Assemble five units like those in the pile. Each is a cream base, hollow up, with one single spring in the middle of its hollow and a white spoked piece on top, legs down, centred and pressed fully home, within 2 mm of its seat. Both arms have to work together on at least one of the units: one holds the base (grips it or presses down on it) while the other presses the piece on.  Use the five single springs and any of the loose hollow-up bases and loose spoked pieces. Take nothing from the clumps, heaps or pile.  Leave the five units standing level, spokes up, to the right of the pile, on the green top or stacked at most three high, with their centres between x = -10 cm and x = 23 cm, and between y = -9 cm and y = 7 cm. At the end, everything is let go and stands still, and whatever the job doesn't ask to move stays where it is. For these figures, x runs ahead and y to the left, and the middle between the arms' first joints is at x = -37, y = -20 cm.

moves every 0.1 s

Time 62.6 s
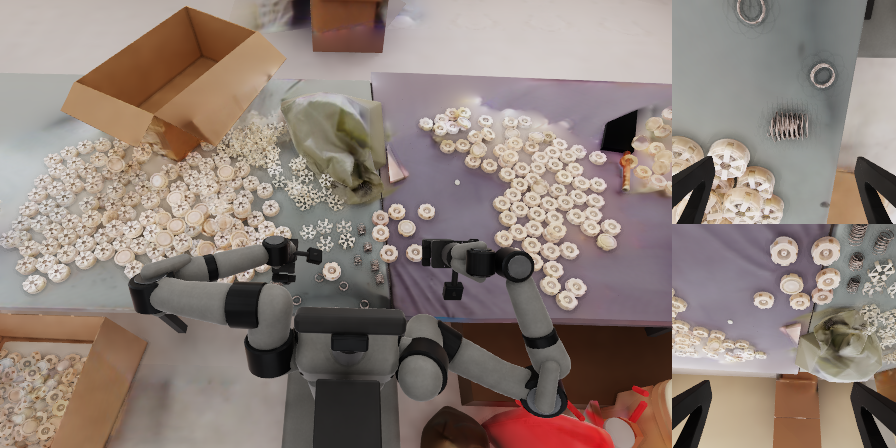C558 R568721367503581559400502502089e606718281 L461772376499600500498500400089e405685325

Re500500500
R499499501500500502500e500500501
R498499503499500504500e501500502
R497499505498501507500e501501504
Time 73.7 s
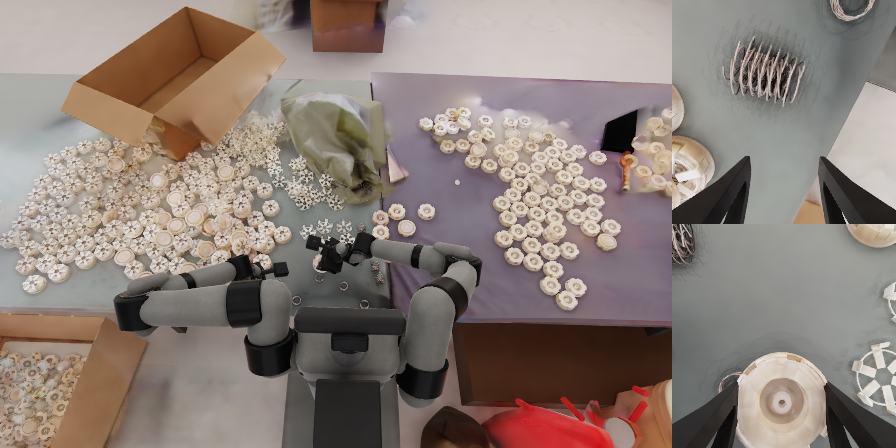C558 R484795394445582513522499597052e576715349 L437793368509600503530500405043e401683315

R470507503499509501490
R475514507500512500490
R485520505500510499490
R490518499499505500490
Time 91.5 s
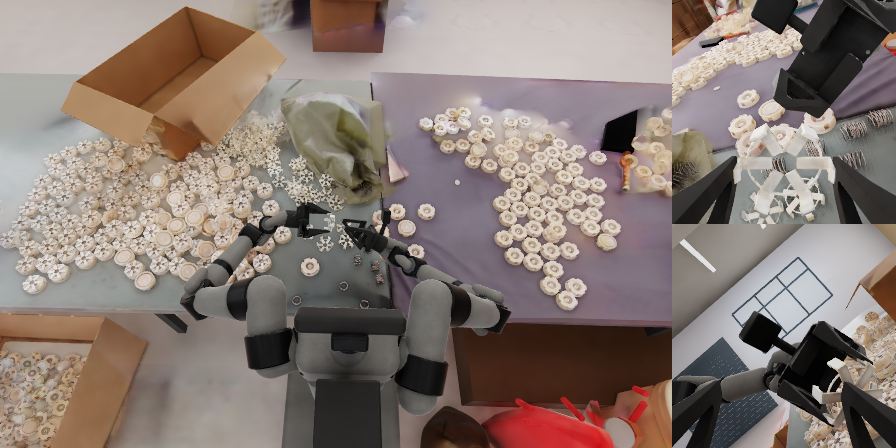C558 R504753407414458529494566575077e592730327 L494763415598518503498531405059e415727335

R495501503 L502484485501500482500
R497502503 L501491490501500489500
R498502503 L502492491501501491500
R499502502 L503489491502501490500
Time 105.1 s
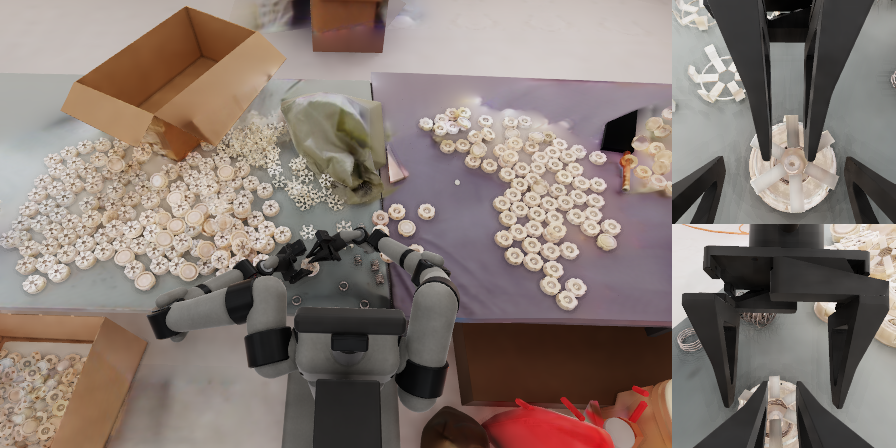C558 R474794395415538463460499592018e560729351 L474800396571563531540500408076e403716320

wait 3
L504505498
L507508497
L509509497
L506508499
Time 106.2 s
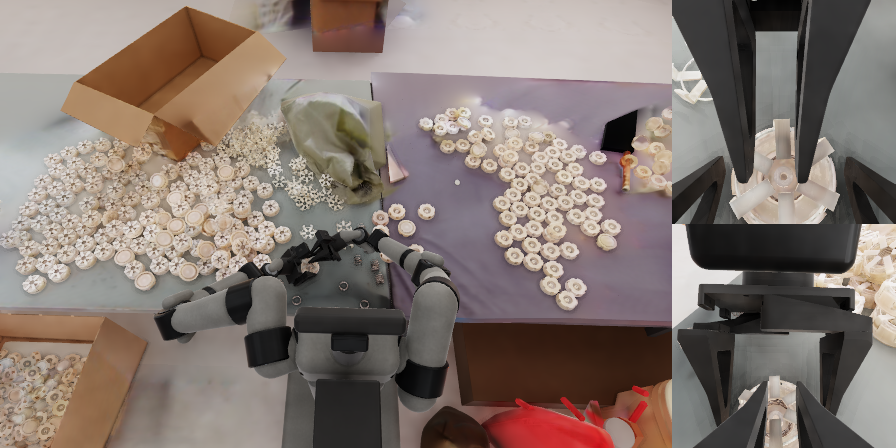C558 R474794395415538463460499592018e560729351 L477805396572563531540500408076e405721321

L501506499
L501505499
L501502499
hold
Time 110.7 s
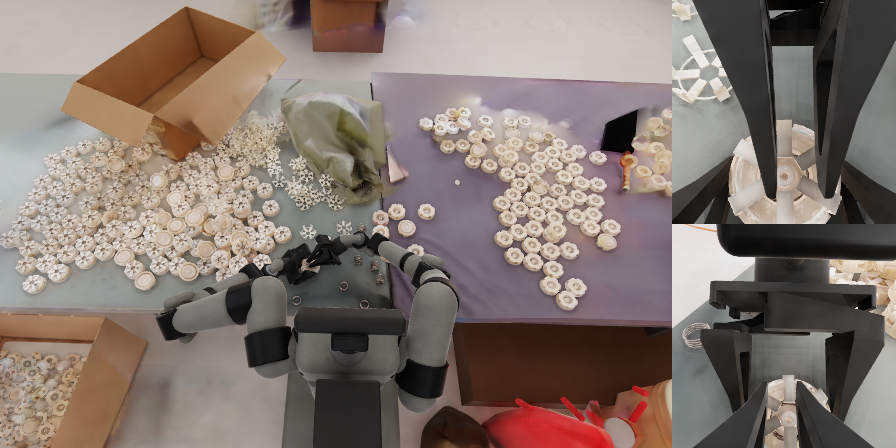C558 R474796393415537462459499591018e560730350 L477806396572562531540501408062e405722321

R500494502 L499503498
R500494502 L500503498
R500495501 L500502499
R500497501 L499502499
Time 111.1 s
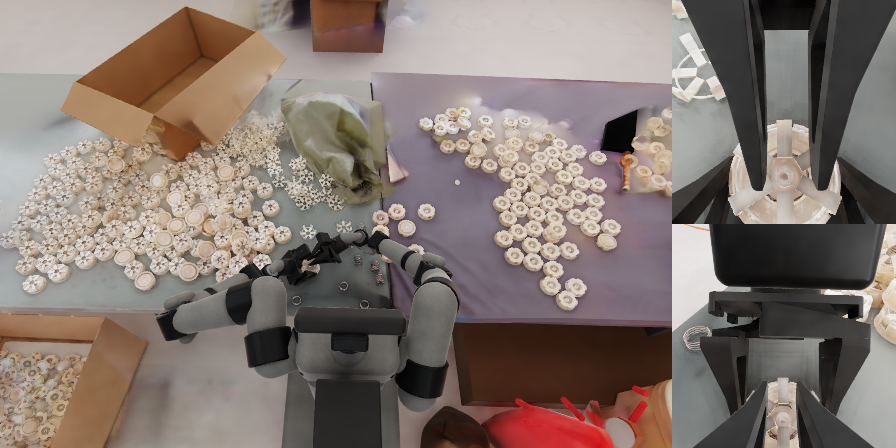C558 R474795394415537463459499591018e561729351 L477807396572562531540500408062e405722321

hold
hold
hold
R507496504 L500500500500500500514
R514493508 L500500500500500500509
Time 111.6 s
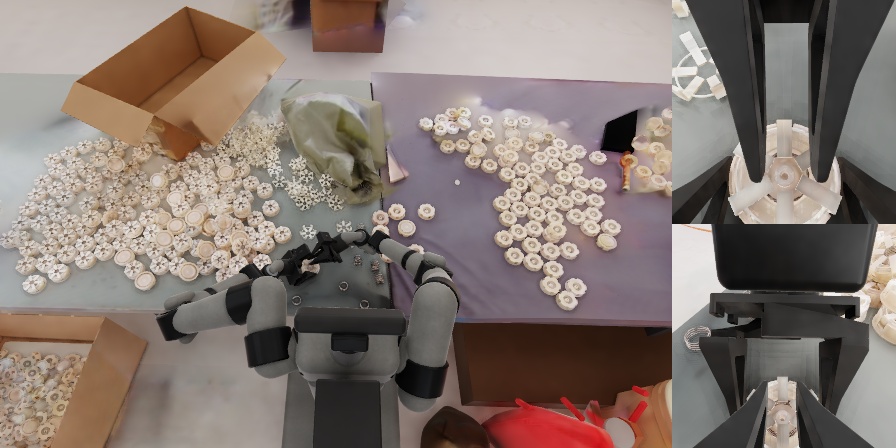C558 R476794394415538463460500592018e562728351 L477807396572562531540500408068e405722321

R527493512500504496514 L500500500500500500512
R534493513501508493514 L500500500500500500505
R530495512502508493509
R532498510501508493516 L498495499
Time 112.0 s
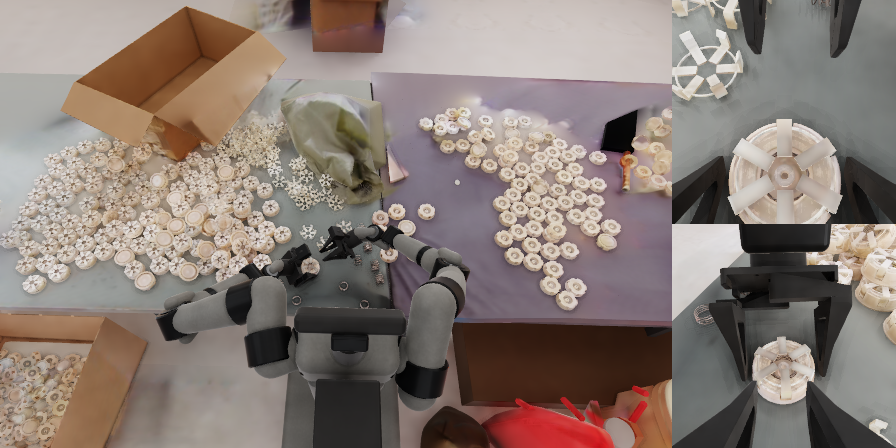C558 R487792398415544470468502595034e571722349 L477807396572563531540500408076e405722321

R534499508500510492515 L497490499
R533498506501509492509 L497487499
R538498510502510491515 L496486498500502502500
R538498509501511491515 L496485496500504505500
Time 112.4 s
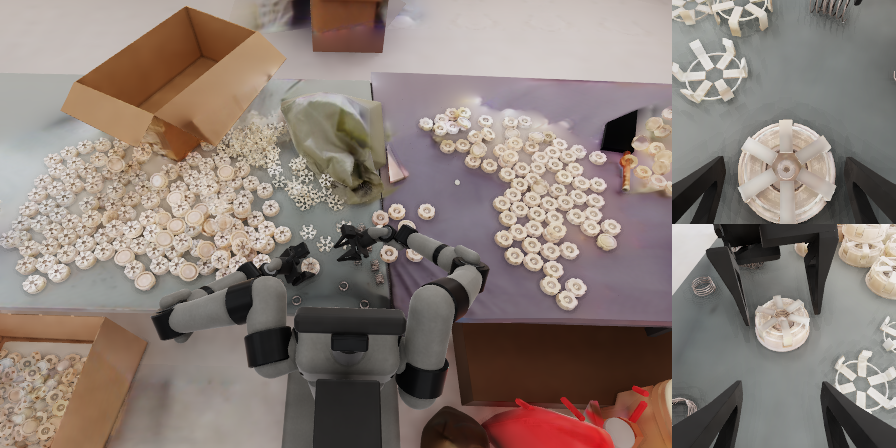C558 R500791400418554481481504598054e580715346 L476803395571564531539501408076e404718321

R535498507501510492509 L496486495499505506500
R536498508501510491515 L496486494499506507495
R537498507501510491515 L495486493499508509495
R534497507501509492510 L496487493499508509500
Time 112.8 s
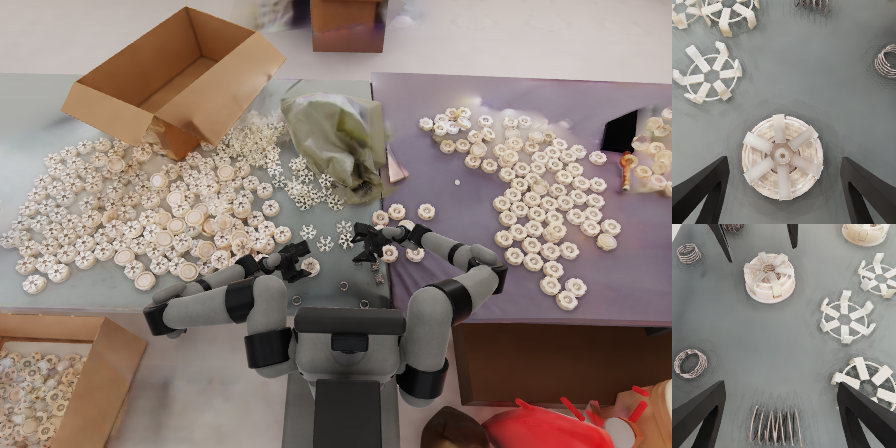C558 R514791402423563492495505600072e587707342 L474798393566571525531505405071e402711321

R536498508501510492500 L497489490499508509491
R536498507501511491500 L497492485498509510491
R533498506501509492500 L497495484498508509495
R534498507501509492500 L496494484499509511492
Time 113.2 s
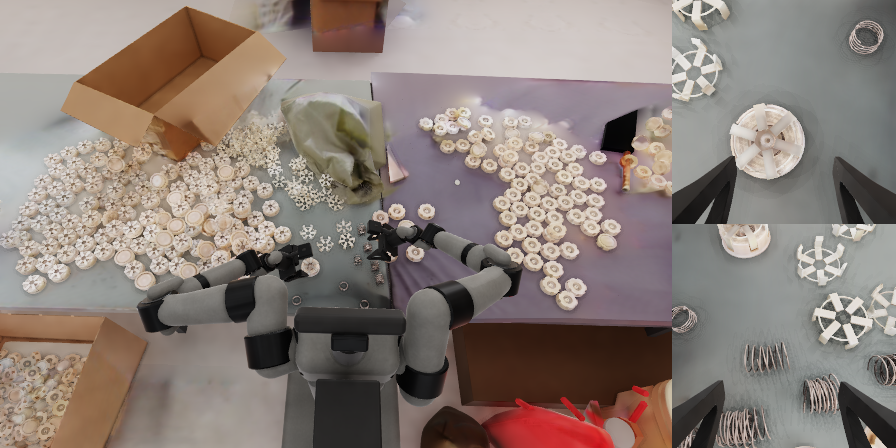C558 R527791405430572503508504600073e592701339 L472795389558580517519507402060e401705321

R535500507501510492500 L495495479499510513492
R530502505501509492500 L496495477498511513486
R525503504501507493500 L495495478498511513492
R515504503500505495500 L495495478498512514490
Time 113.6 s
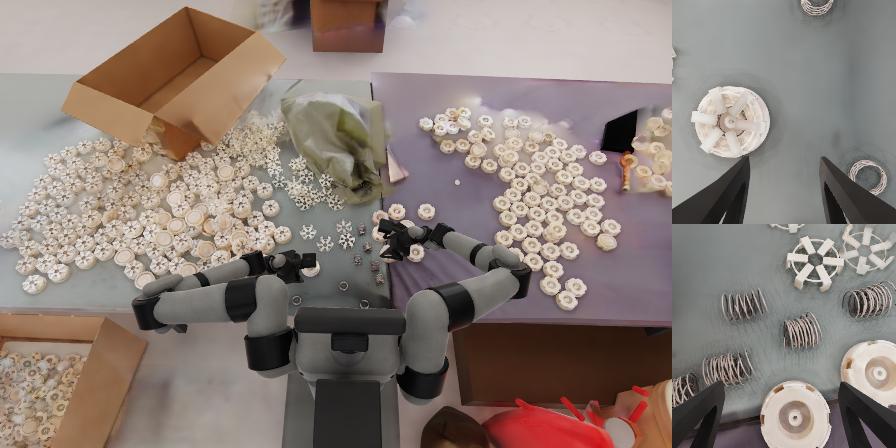C558 R539792406439578511520502598073e594697336 L470794381543590508502508400043e401700321

R511505502500505497500 L496495477498512514495
R509506501500504497500 L496496478499511513500
R509507501500504497500 L497497478499511513500
R510507501500504497500 L497499477498511514500
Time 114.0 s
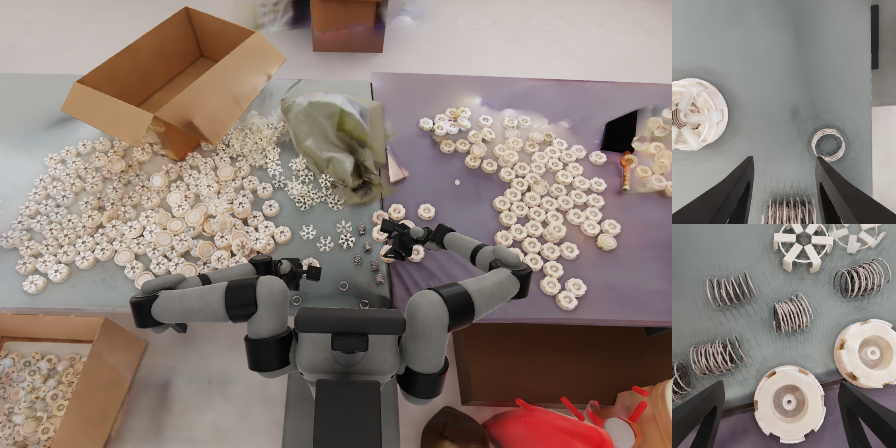C558 R542793407442581514525501597073e594697336 L467794372525597502486506401039e401697321

R510507501500504497500 L498501478498511513500e506491507
R508505500500503498500 L501500488499507507500e505491507
R504505500 L500502496500505506500
R501506501 L495505500501505507500
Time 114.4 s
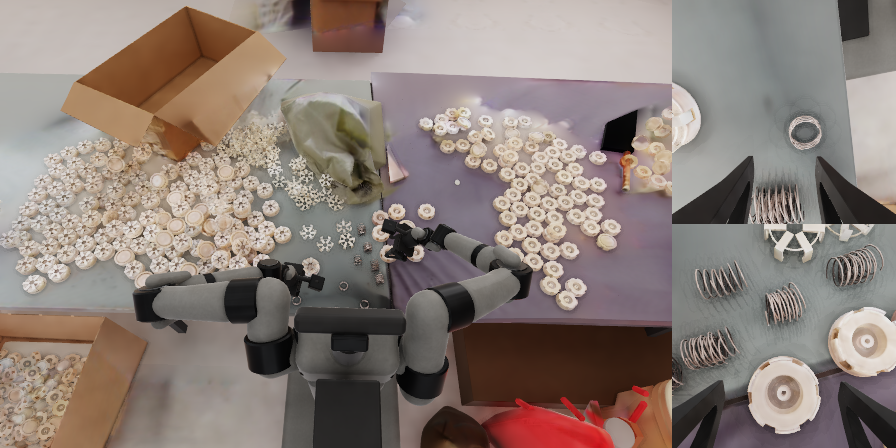C558 R544794408445582516528500596073e594697336 L466794368513599500475503403039e403695323

R500506501 L499509490498505505500
R500506501 L500508491498504504500
R500504501 L500506495499502503500
R501505501 L502506496e504498506
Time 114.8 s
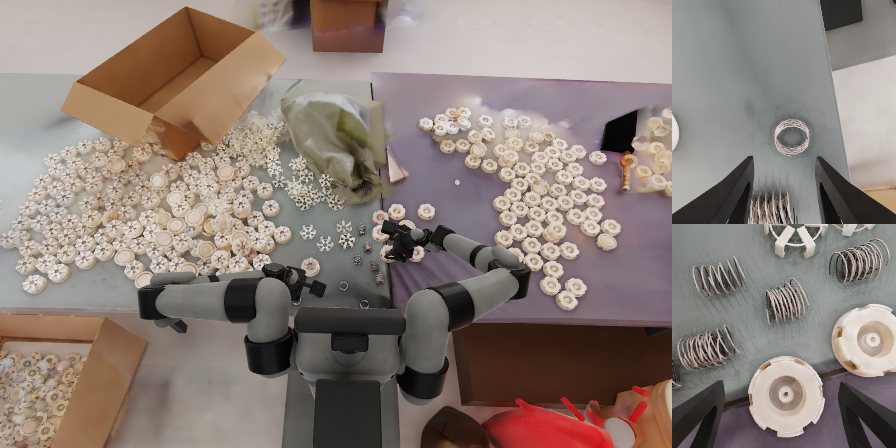C558 R544796408445582515528501596073e594698336 L466798365508600498471500404039e404697324

R501505501 L501506497e504497506
R501505501 L502505499
R501504502 L503503501
R501504502 L503505498
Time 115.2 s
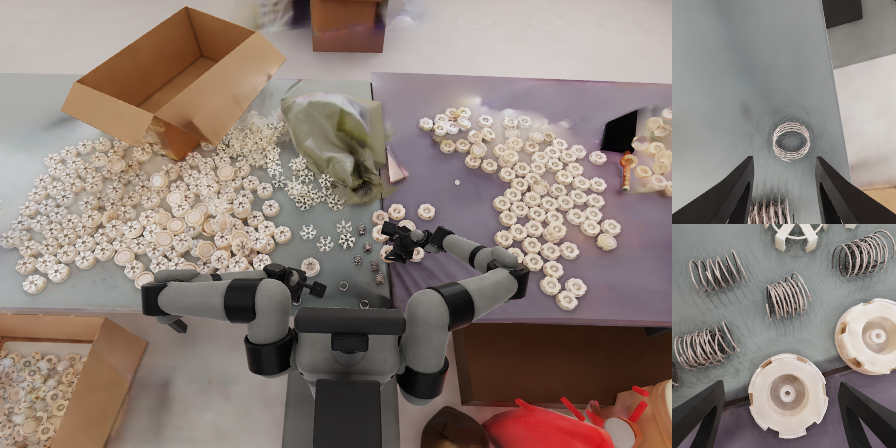C558 R544798407445582515528501596073e594699336 L466799366507600498471500404039e405697326

R501502502 L502503497
R500501502 L502502497
R500500503 L502501496
R501500503 L502501497
R501500503 L502501497
R501499502 L502501496
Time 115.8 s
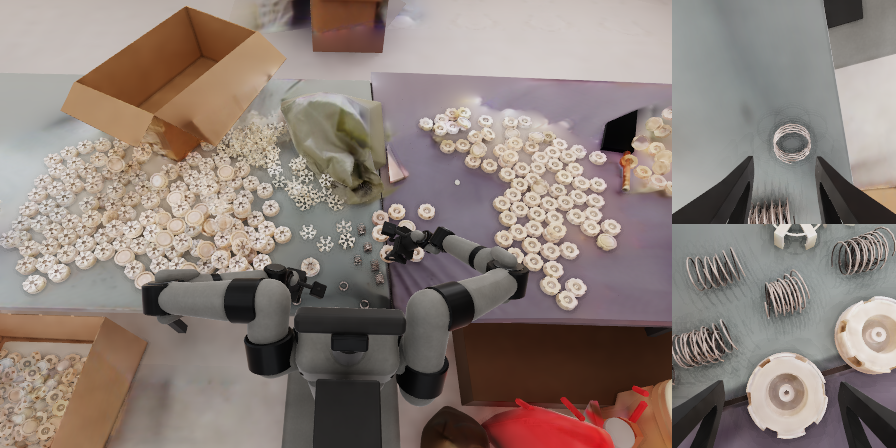C558 R544798407445582515528501596073e594699337 L466800366508600498471500404039e405697326

L501501497
hold
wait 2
R500508501 L500506498
R501515502 L499512497
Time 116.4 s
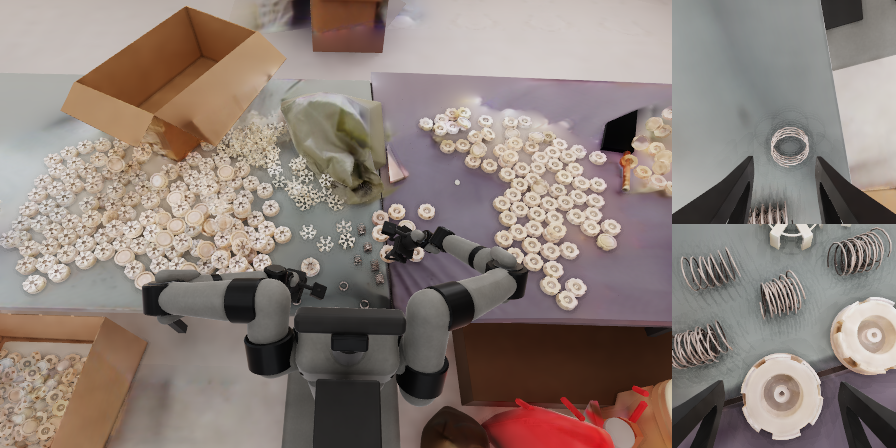C558 R544799408445582516528500596073e593700337 L466801365508600498471500404039e405698326

R500520500 L499515498
R498520497 L500514501
R498512499 L501508503
R499505499 L501503503
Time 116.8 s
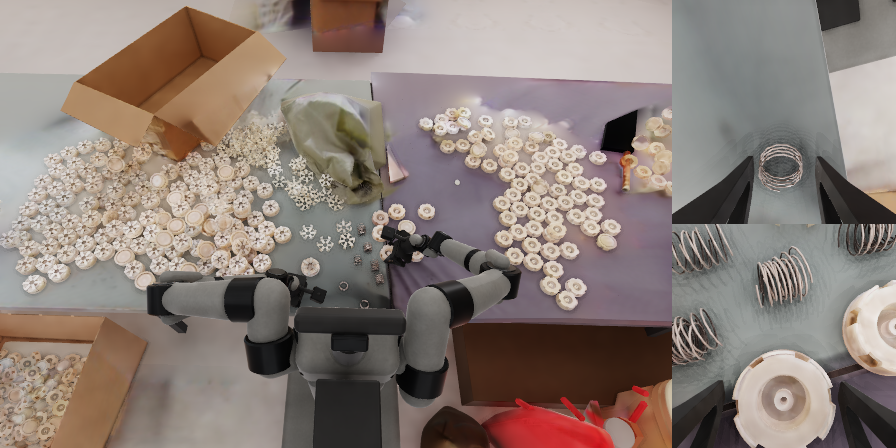C558 R544806408445582516528501596073e592704338 L466806364508600496471499404039e406701327

R500500500500500499472 L500499504501500499474
R500498501500500499472 L499499504501500500474
R500498500500500500482 L498498504501500500485
R500499498500500500493 L499497503501500500494
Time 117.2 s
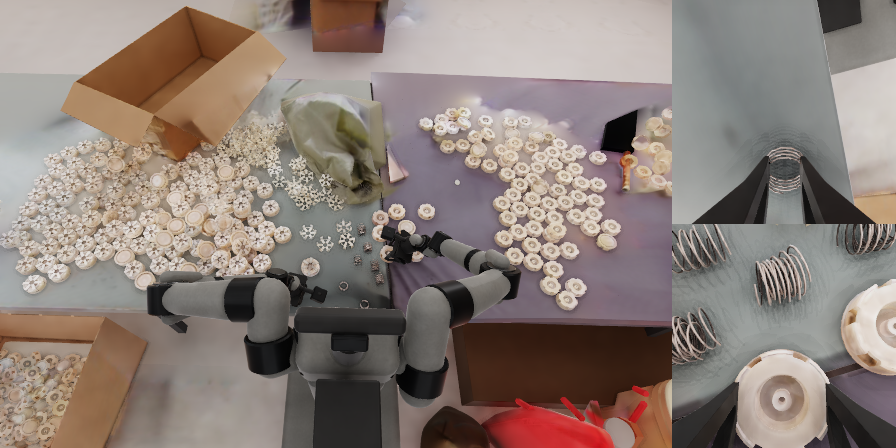C558 R544806408445582516529500596052e592704338 L466806364509600497471500404019e406701327

R500499498500499500493 L499497503501500500494
R499499499500499500493 L498498501501500500494
R499492497 L497494499500500500504
R499485496 L498490498
R497472498 L499484498
